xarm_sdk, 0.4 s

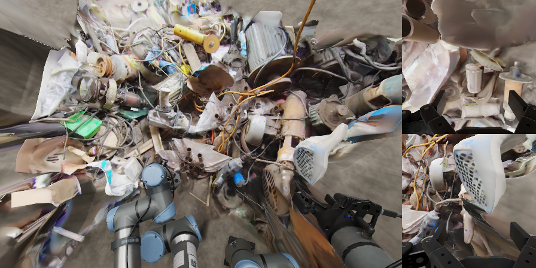R 378 -262 437, 49 1 -87, 2 -100 0, 87. L 283 283 112, -4 13 -99, -100 4 5, 86. Camera 348 85 1009, 21 6 -98, 26 -96 -1
right.set_servo_cartesian([378.5, -261.9, 436.8, 179.8, -29.6, 1.4])
right.set_gripper_position(848)
left.set_servo_cartesian([282.9, 282.8, 111.7, 177.1, 7.5, -92.7])
left.set_gripper_position(833)

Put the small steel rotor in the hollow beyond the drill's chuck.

left.set_servo_cartesian([281.2, 284.3, 85.5, 176.8, 7.4, -92.7])
left.set_gripper_position(432)
